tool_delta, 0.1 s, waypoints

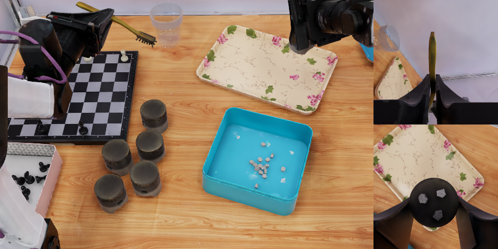R 214 597 705, -28 57 77, 94 -1 35, 56. L -190 539 718, 25 -2 97, 15 -99 -6, 7. Camera 765, -4 78 62, 100 5 0

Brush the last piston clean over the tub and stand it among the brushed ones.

R464414459512496492484 L488501501500500500493
